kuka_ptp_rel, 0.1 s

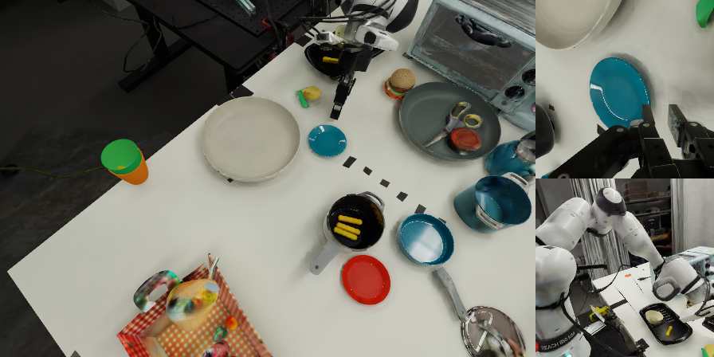R joints 36 57 -40 -128 67 187 -71, 508 -259 33, 20 -59 -78, -24 75 -62, 20. Camera 699 -755 654, -29 34 -89, 76 65 0

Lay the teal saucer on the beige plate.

PTP_REL {A1 -0.15, A2 0.18, A3 0.09, A4 0.22, A5 0.05, A6 0.03, A7 -0.12}
GRIP(19.6)
